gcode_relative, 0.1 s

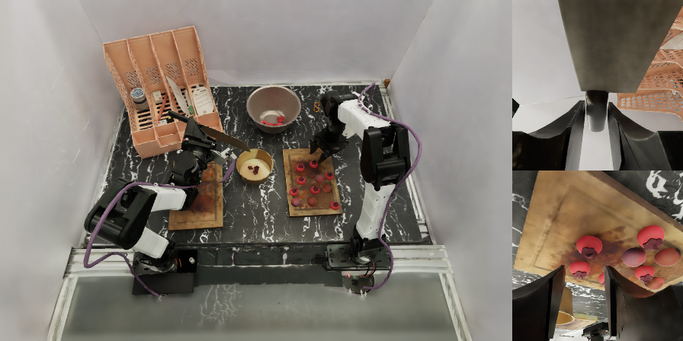R 346 -215 70, -1 1 -100, -86 -51 0, 41. L 381 208 226, 99 -16 4, 9 30 -95, 22. Camera -203 23 971, 48 -1 -88, -4 -100 -1

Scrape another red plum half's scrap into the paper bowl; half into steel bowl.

T1 G91 G1 X0.0 Y0.0 Z0.0 A0.0 B0.0 C0.0 S42.3
T2 G91 G1 X0.0 Y0.0 Z0.0 A0.0 B0.0 C0.0 S0.0
